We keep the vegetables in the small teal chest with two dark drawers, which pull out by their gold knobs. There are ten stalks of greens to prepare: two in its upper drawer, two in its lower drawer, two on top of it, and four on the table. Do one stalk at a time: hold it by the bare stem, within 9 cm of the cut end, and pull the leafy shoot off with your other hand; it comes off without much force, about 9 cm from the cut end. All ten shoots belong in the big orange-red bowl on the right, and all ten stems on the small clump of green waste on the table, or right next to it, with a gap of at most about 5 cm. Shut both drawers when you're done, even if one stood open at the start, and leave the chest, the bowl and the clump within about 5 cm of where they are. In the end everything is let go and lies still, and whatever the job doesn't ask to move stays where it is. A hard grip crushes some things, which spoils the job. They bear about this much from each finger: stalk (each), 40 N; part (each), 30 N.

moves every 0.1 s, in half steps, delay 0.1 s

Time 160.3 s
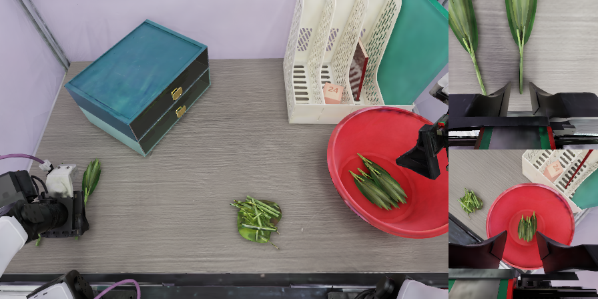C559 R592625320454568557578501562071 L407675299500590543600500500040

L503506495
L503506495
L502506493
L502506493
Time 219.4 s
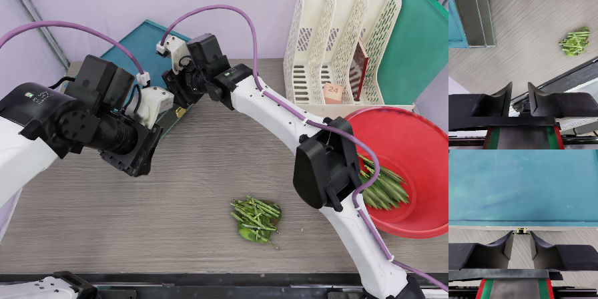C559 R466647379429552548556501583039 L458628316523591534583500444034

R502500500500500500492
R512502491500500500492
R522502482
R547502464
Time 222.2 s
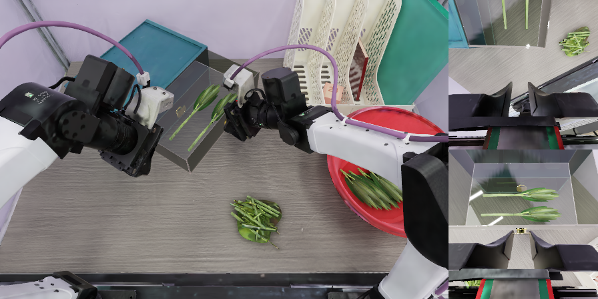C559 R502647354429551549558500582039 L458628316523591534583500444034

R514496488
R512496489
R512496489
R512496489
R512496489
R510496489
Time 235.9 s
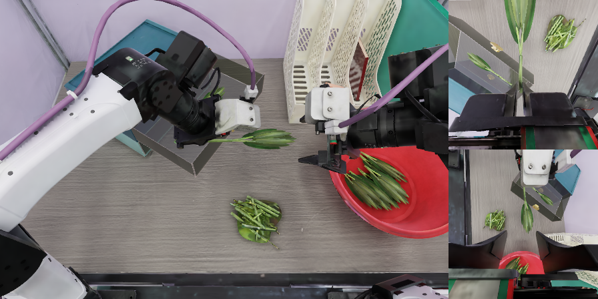C559 R532609316421554527509466594071 L490627327541589517498519402006

R495532512 L502448485512520499500
R499528511 L502450491514514497500
R501526510 L501456496512508497500
R502524508 L500456498511506495500
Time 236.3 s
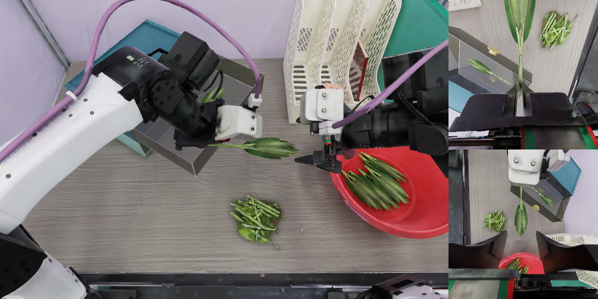C559 R531610316421554528509466594071 L490626325541590514491520402006

R501524506 L500456500511504495500
R501524506496504499500 L502456501511502495500
R501524506496504499500 L502456501513502493500
R501520504 L500460502511502493500
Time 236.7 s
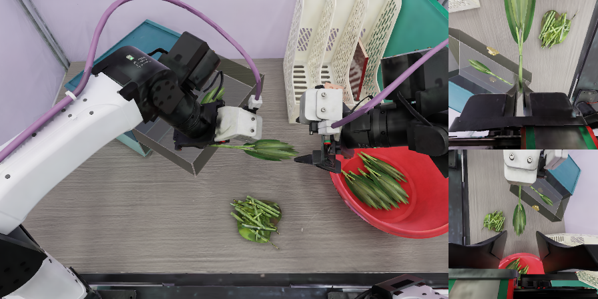C559 R531611317421555528510467594071 L491625325542590514489521403006

R501510504 L498468500509500496500
L496472501507500496500
L496478501507500496500
L496488501
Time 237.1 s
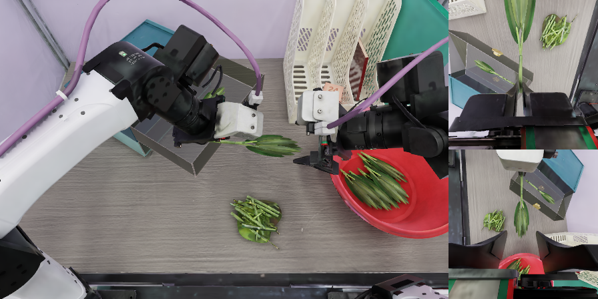C559 R532613317421555528511467594071 L491621325544588517489523403006

hold
L499508502
L499510502
L499510502
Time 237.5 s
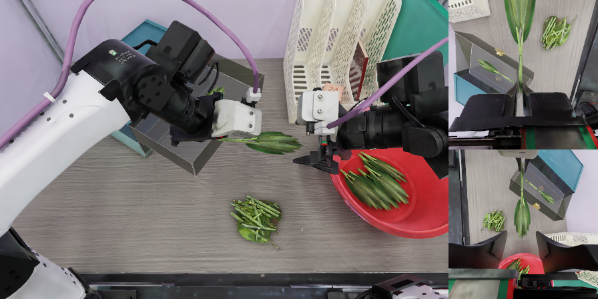C559 R532613318421555528511467594071 L491619325544588519489526404006

L500510502
L500510502
L500510502
L500510500
L500508500
L502506501
L503502503
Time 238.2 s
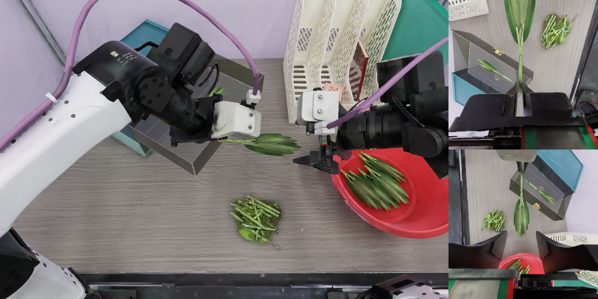C559 R532613318421555528511467594071 L490620325544588518489525404006

L503502503
L503502503
hold
hold
hold
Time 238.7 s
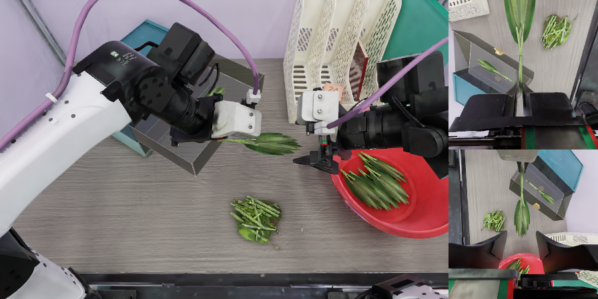C559 R532613318421555528511467594071 L490620325544588518489525404006

R491512504
R482522511
R477530516
R475528525
R479526530
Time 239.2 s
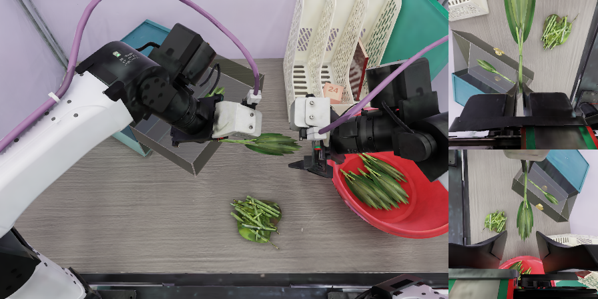C559 R529617317421556526509469595071 L491621325544588518489525404006

R481522530504504501500
R483520529504504501500
R486518526504504501500
R488516526505504503500
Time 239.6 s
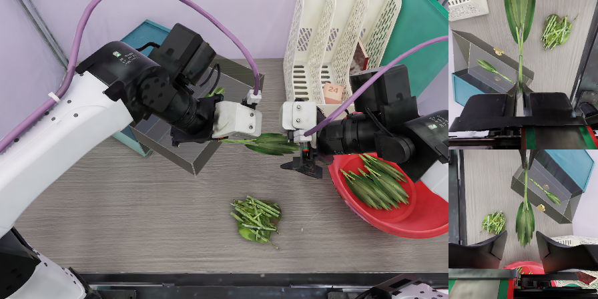C559 R526622319422556526509469595071 L491621325544588518489525404006

R489516523505504503500
R491508521505504503494
R492502518504502501494
R494496516504502501488
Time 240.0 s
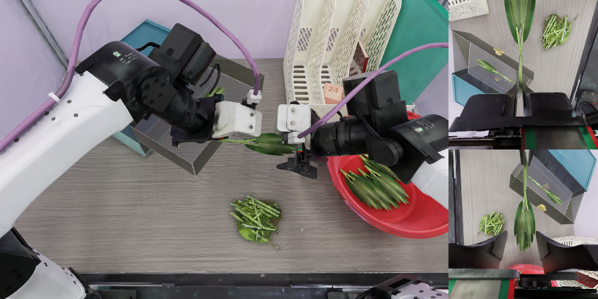C559 R526624321421556527510469595066 L491621325544588518489525404006

R497496513504502501488
R497494513504502501488
R497494511504502501488
R496496509504502501488
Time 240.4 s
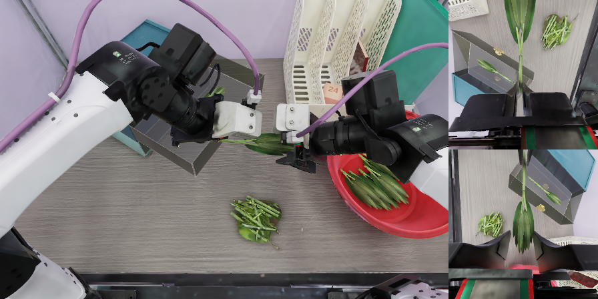C559 R525624322422556527510468594051 L491621325544588518489525404006

R498496507502502501488
R499498502500500500488
R499500502500500500488
R499498502500500500488
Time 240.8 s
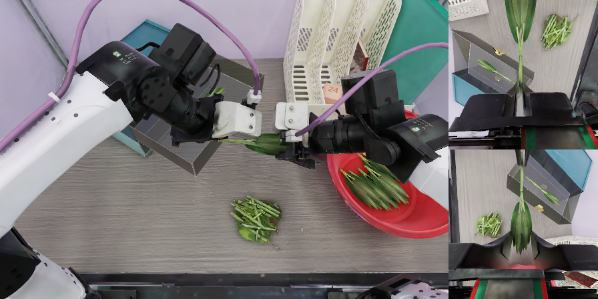C559 R525624322422555528511467594044 L491621325544588518489525404006

R500498500500500500494
R500498500500500500494
R508498500500500500494
R518498498500500500504
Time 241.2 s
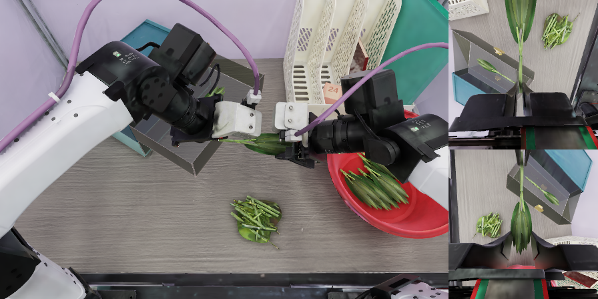C559 R525624322422555528511467594043 L490621325543588518489525404006

R524498496
R525498494
R531498492
R532498490 L497500497
R536500489 L495502495
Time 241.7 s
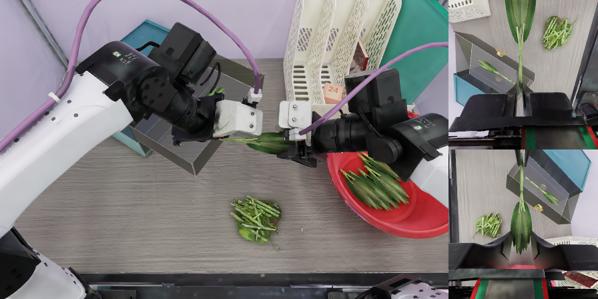C559 R526624323421554528511468594043 L491620325545587518489526404006

R536500489 L493502496
R532500490 L491502498
R527498491 L489502499
R516496488 L494500501
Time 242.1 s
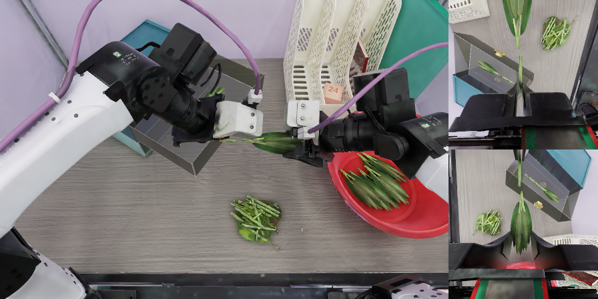C559 R529624323421555528512469594043 L491621325544588517489525404006

R514496488 L497500503
R514494488 L499498504
R512494489
R510494491
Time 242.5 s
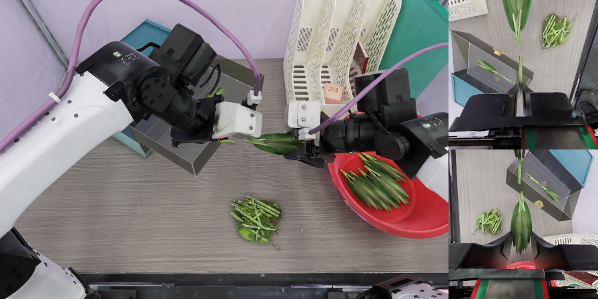C559 R530624322421555528511468594043 L491621325544588517489524404006

R506496492
R503500497
hold
hold
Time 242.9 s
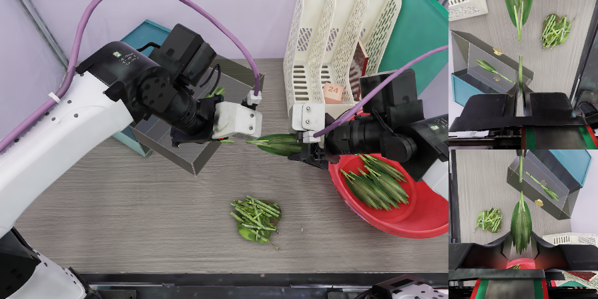C559 R531624321422555528511467594043 L491621325544588517489525404006

hold
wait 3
R525502500494512501500 L510510491500500500500
R552504501488522501500 L516520483498502500500
R579506501482534501500 L526538471494510501500
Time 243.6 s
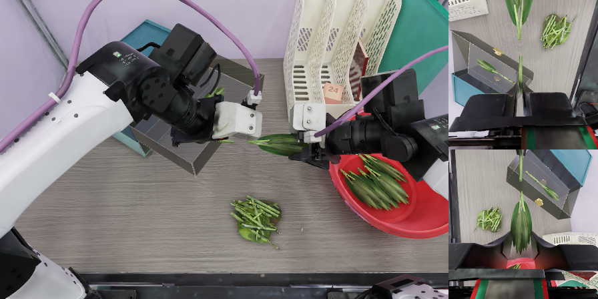C559 R533624322422556530513467594043 L491621325544588518489525404006

R589508494478540501500 L532558455489516505500
R565510488480532501500 L527554458489514505500
R564512484478532501500 L532558455486516503500
R568516485474534502500 L537564451484520504500
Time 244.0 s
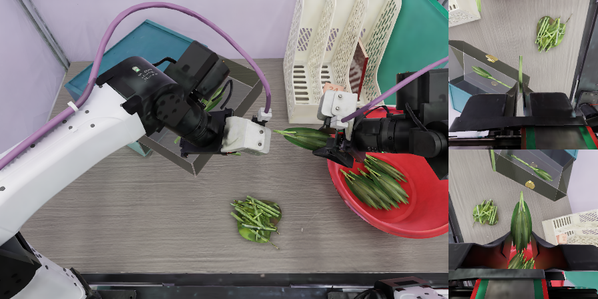C559 R546623323429557540530473591043 L495626320543589513482523404006

R563518488476532502500 L532560455484518504500
R569516489475534500500 L535568450483522504500
R572512490475536500500 L534570448483522504500
R564508492479532499500 L528562456484520504500
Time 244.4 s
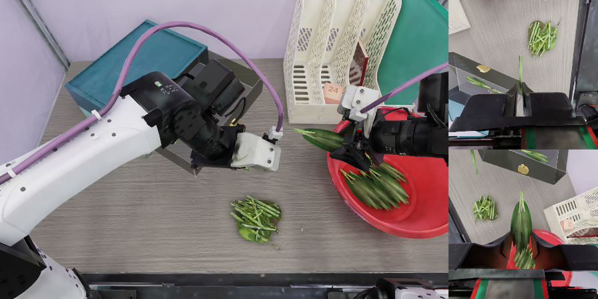C559 R557626322435561545545483588043 L500633315542590506475518405006

R571504496481536499500 L531564451483522504500
R576502499479538497500 L531564451483522504500
R568500501483534496500 L524556457484518504500
R577502501479536497500 L523560453483520504500
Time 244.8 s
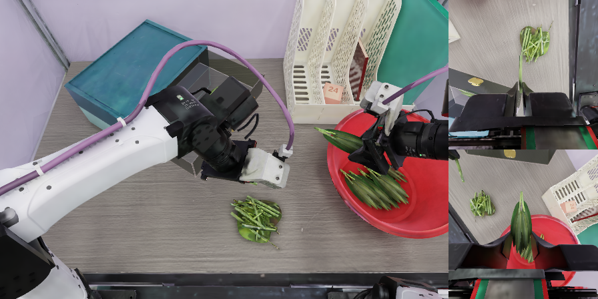C559 R568626322443565551560490579043 L505639310541591498466513407006

R580506498477538498500 L523560451483520504500
R570506499479534497500 L518552458484516504500
R574510498479536497500 L517556454484518504500
R578514497477538498500 L515556455484518504500
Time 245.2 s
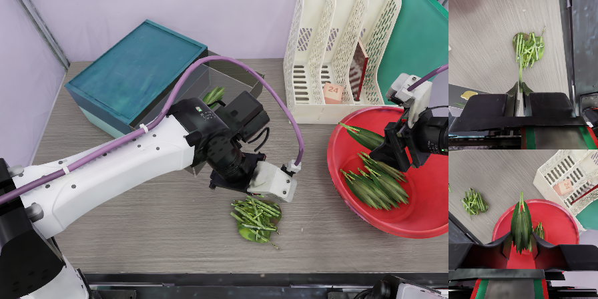C559 R578627322451569554571496570043 L508644307540591492460509409006

R569510497481534497500 L511550460484516504500
R574522498483528496500 L511552460485516506500
R571534496487520497500 L509552461485514506500
R567536497489516497500 L507548461487514505500
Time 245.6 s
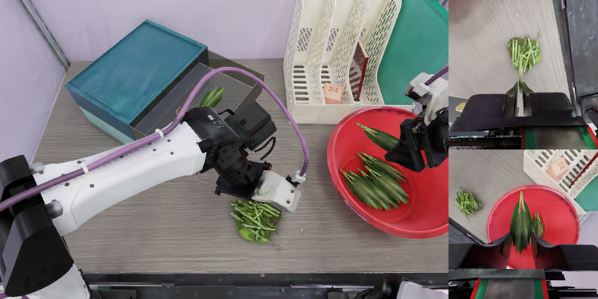C559 R589630322459573555581501559043 L510649304539591488456507411006

R564552498493510496500 L506550459485514506500
R551566499497502495500 L506552459485516506500
R539562498 L503546464484514504500
R529574499 L501548465486510503500
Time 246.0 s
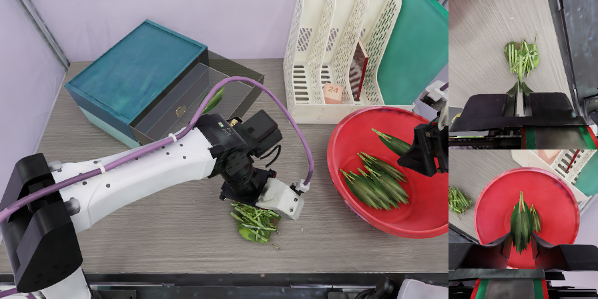C559 R597636321462574555584503554043 L512653302537591484452504412006

R519574503 L501550463488508503500
R516578504 L501552463489506505500
R512580505 L501554465489506505500
R510572508 L500552469489504505500
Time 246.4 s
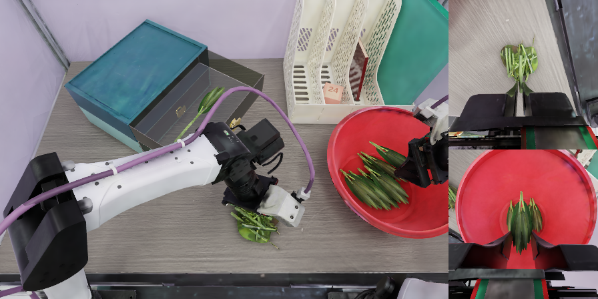C559 R599647320462576553584504554043 L514657301537591482450504414006

R509564510 L497552472491502504500
R509542510 L495540472491502504500
R506538509 L493540473491502504500
R506536507 L494538475491502504500
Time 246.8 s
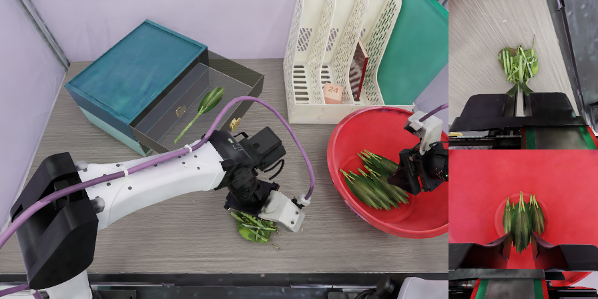C559 R600655320462576554584503555043 L515661300537591482449504414006

R503536503 L490538476489502505500
R500536502 L487540474489500505500
R500532502 L487538474489502505500
R500530502 L487536474489502505500
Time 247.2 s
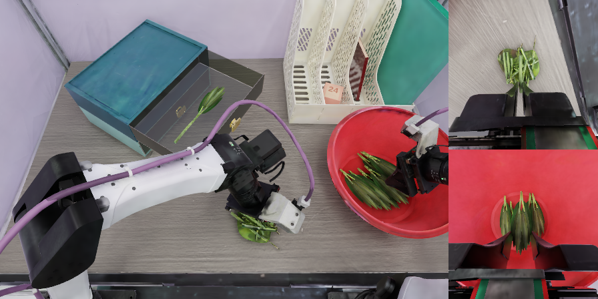C559 R601659320463575554584501555043 L515663300537591482449504414006

R498526500 L490530476489500505500
R498526500 L490532476489502505500
R498526499 L487534474487502507500
R498530499 L485538473487502507500
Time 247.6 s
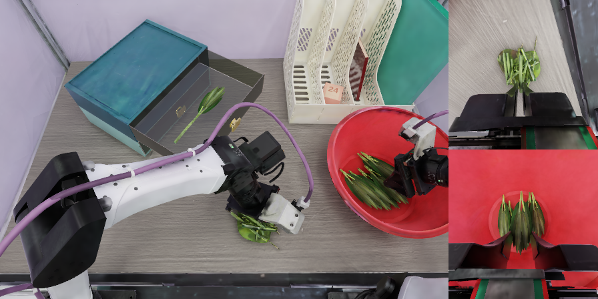C559 R601661321463575555584501555043 L515664300538591483449505414006

R498524499 L485534473487502507500
R498518499 L485528473489502507500
R498512499499500502517 L485522473489502505515
R498510499499500502517 L485522473489502505515
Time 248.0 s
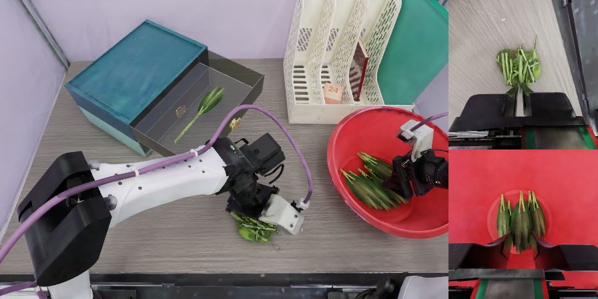C559 R601663321463575555584501555044 L515666300537591482449504414007

R497510497499500502514 L485522473489502507511
R497510497 L485520473489502505500
R497510497 L487520472489502505500
R497508497 L488518476489500505500
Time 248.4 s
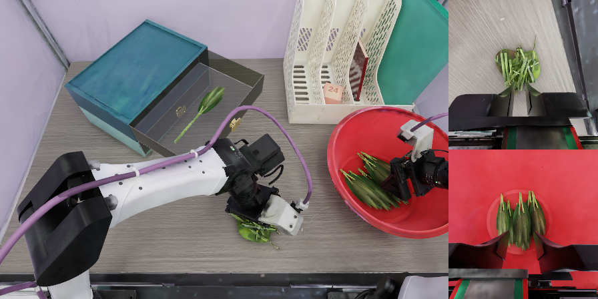C559 R601663321463575555584501555059 L515667299537591481448503414020

R498506499 L494510483493500504500
L498506490
L496504493
L495504495
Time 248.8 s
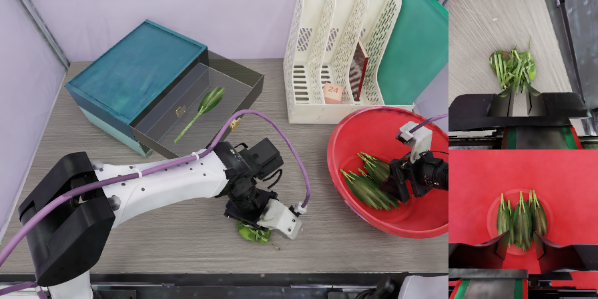C559 R601664320463575554584502555059 L514668297536591478448500415020

L495502497
L496502499
L496502499
hold
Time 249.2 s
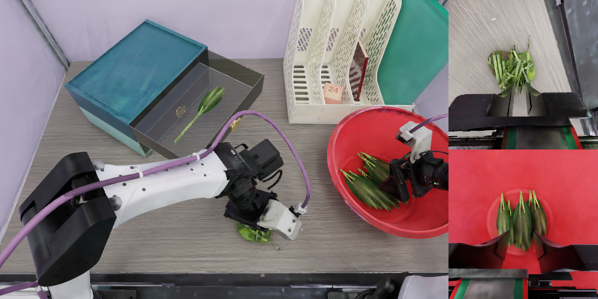C559 R601664320463575554584502555059 L514668297535591478448499414020

hold
hold
R498474499 L498470500
R498450499 L499440502
R491410498502498500500 L501394504
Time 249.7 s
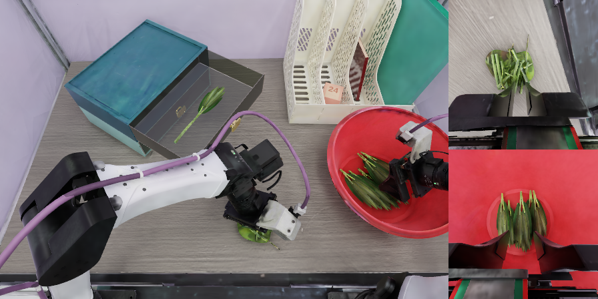C559 R600664320462575553584504555059 L512668296533591476448496414020

R488368503506496500500 L509350510505500495500
R478340503513492501513 L496326524504500493514
R464338497512488505513 L474320529505500495514
R450362484507486511509 L452350539503486497510
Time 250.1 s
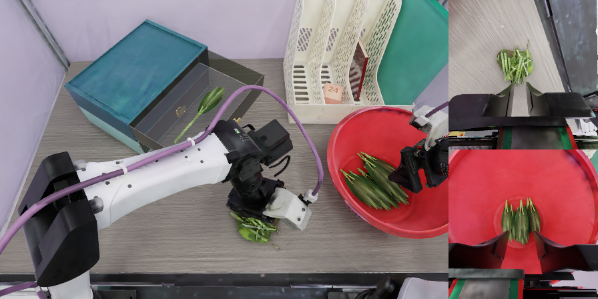C559 R601648322462573557583499556067 L515652298534591477448498414029

R447380478503486514500 L436384547501472498500
R449404478501488512500 L427422553501458498500
R454414481502488510500 L430436557501450496500
R464436486503492505500 L440444565506446492500
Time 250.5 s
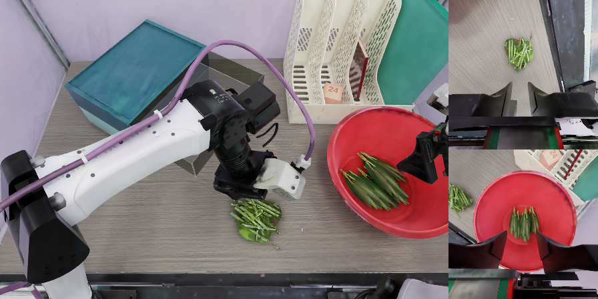C559 R596631321456569557580501560071 L507638306537591481462496407034

R472454488503494503500 L440454567508444492500
R479468491 L439464571509442494500
R484472496 L443468578511440493500
R487472497 L447466584515440492500
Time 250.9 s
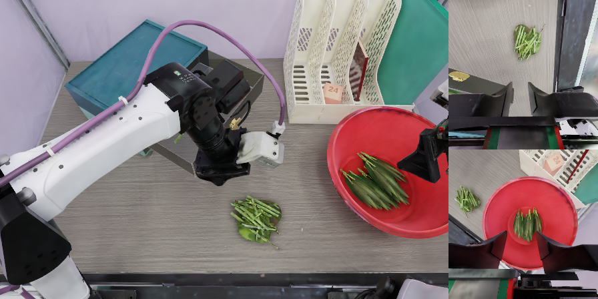C559 R594629319454569556580504560071 L498635313541591489488494401034

R487472499504496499500 L447466585516440492500
R490474501503496497500 L445464586516440492500
R492480500 L445462586518440491500
R496492499 L444462588518440491500
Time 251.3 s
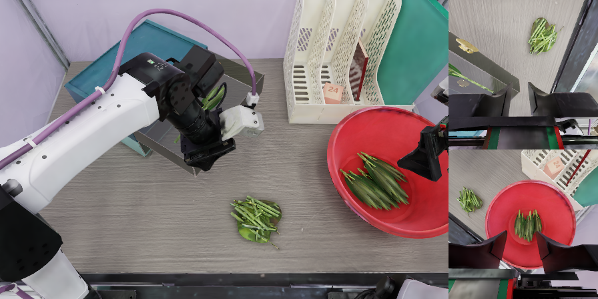C559 R593626319454568557578502562071 L490635323542591501516494401034

L441464587517438494500
L442466589517438494500
R502504501 L442468589517438496500
R502502501 L445472586519440495500
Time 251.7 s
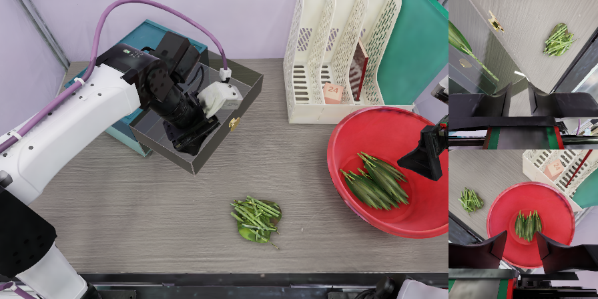C559 R592625319453568557578502562071 L482635332540591513543494410034

R502502501 L447476585519442495500
R502502501 L452486580519448495500
R502502501 L455496575517450496500
L467496558516464498500
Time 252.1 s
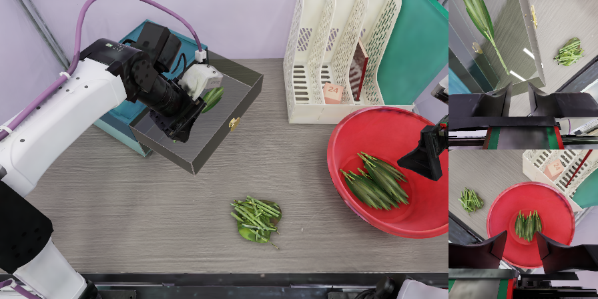C559 R592625319453568557578502562071 L476635339537590523561496421034

R502502501 L476502551516468498500
L481504546516470498500
L482506542516474500500
L481502540516474500500
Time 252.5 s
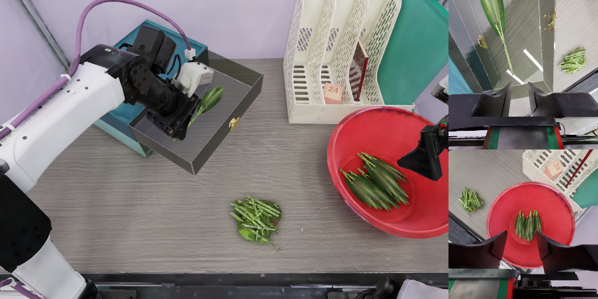C559 R592625319453568557578502562071 L473638342533590528571495430034

L486496541518476499500
L487496538518476498500
L486490536518480498500
L488488536518482498500
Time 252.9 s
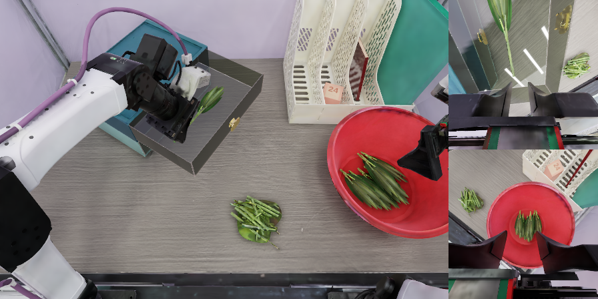C559 R592625319453568557578502562071 L473642343530591530576495436034

L490486535520482499500
L490488535520480499500
L489484532518484499500
L490474533520488499500
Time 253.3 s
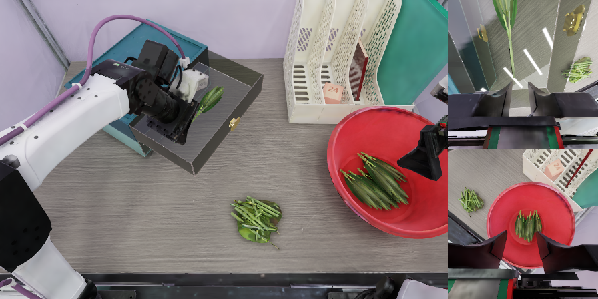C559 R592625319453568556578502562071 L472645343528591531580496440034

L492468533520492497500
L492468533520492497500
L493468529518494499500
L493468529518494499500
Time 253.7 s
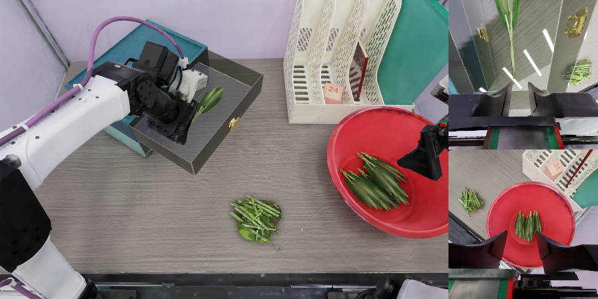C559 R592625319453568556578502562071 L472646344528590533581496442034

L494470524516494500500
L495472520514496499500
L495480514510498498500
L498490507
